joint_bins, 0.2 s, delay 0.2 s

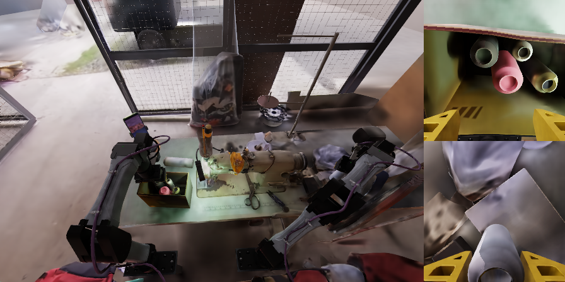R joints -57 131 131 -68 -10 -19, 315 -655 500, 35 -22 -91, -58 -82 -2, 33. L joints -3 88 89 -85 1 -4, 277 213 548, 10 -2 -99, 2 -100 2, 56. Camera -59 -34 1196, 64 -1 -77, -3 -100 -2

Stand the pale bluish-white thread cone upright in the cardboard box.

131 110 113 122 126 128 0 142 134 133 141 135 119 152
